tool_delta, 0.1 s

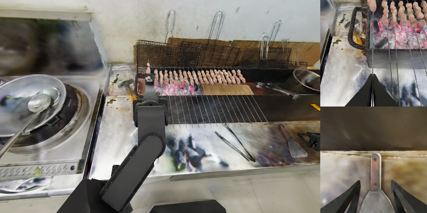R 790 578 247, -6 64 77, 100 0 8, 49. L -11 383 263, -5 71 71, 100 -1 7, 2. Camera 667, 6 83 56, 100 -7 0

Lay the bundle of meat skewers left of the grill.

R500500500500500500501 L492465491501500500498
